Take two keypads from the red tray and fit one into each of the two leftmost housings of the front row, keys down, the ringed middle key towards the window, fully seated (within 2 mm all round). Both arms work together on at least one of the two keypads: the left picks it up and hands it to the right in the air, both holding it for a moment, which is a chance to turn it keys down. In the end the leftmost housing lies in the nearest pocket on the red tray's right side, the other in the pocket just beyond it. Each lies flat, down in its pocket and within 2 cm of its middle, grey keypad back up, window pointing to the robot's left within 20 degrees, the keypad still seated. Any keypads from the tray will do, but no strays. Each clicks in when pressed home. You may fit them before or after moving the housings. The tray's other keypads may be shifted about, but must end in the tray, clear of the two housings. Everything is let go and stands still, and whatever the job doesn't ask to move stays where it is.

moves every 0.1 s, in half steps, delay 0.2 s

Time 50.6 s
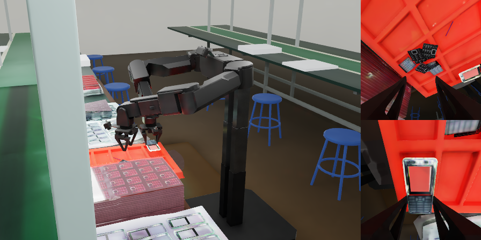C520 R464691683500600497405499470053e442605750 L441673631500600500528500596062e510598604

R504518502
R500512500499498502500
R498512499
R504516502e501520503
R504518502e503524503
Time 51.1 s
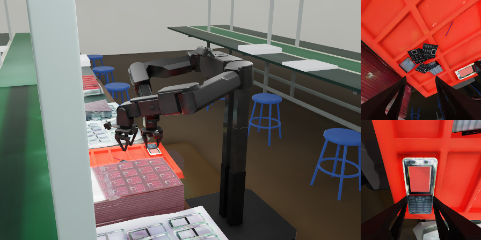C520 R465696683500600496405498469053e442609749 L441673631500600500528500596062e510598604

R506516500
R499508497
R497502497
hold
hold
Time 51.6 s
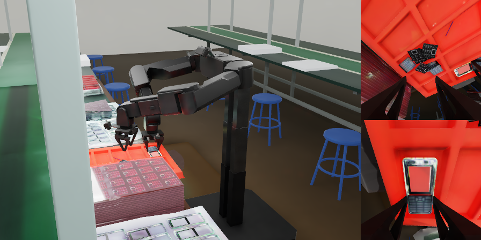C520 R465701684500600497405499468053e443613749 L441673631500600500528500596062e510598604

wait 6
R501498498500500500514
R501498498500500500507
hold
hold
R499496502
